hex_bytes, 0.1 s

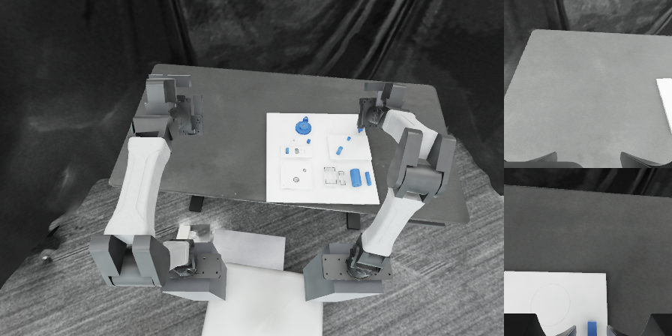R 395 818 612, 1 72 69, 100 -1 0, 35. L -193 641 476, 2 66 75, 100 1 -3, 74. Camera 871, -1 88 47, 100 1 0

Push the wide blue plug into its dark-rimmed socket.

7FD7FA806800800800874800800800800800800002
